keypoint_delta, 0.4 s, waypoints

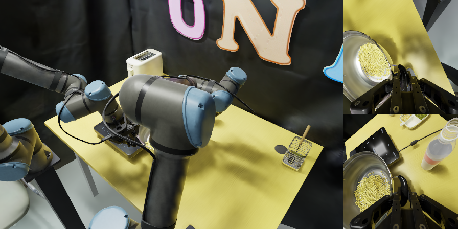R 122 773 859, -36 91 22, 89 26 38, 23. L -186 770 726, 24 97 10, -89 26 -38, 23. Camera 912, -1 65 76, 100 2 0

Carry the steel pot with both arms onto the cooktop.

R493501497524506515485494495 L485501525521494507481506487
